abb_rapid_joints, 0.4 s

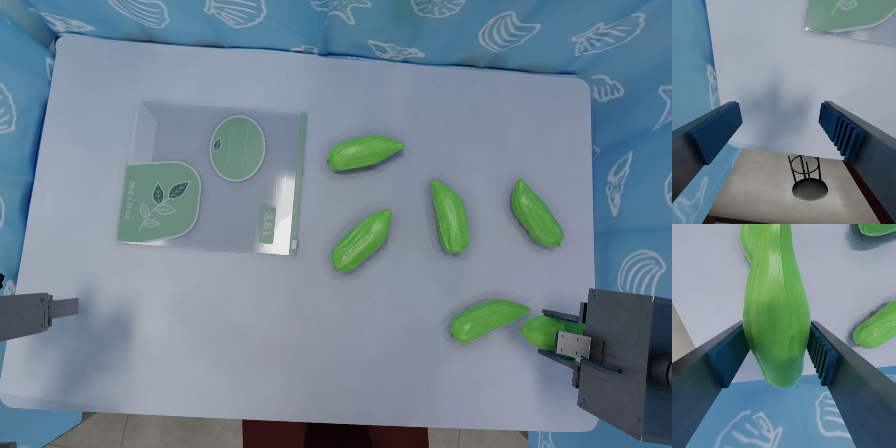R joints 34 100 82 103 -140 -24 69, 286 -321 111, 4 6 -100, 97 -22 3, 48. L joints -123 -76 112 -115 -34 139 -39, 365 400 131, -2 3 -100, 3 -100 -3, 74. Camera 402 12 637, 12 -4 -99, -5 -100 4
T_ROB_R: MoveAbsJ [34.0,99.8,82.3,103.3,-139.6,-23.7,69.2], vmax, fine, tool0;
T_ROB_R: g_MoveTo 47.5;
T_ROB_L: MoveAbsJ [-122.8,-75.6,111.7,-115.1,-34.0,138.7,-39.5], vmax, fine, tool0;
T_ROB_L: g_MoveTo 74.0;

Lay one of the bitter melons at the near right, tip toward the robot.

T_ROB_R: MoveAbsJ [37.0,97.7,85.8,107.5,-138.0,-19.0,59.3], vmax, fine, tool0;
T_ROB_R: g_MoveTo 5.0;
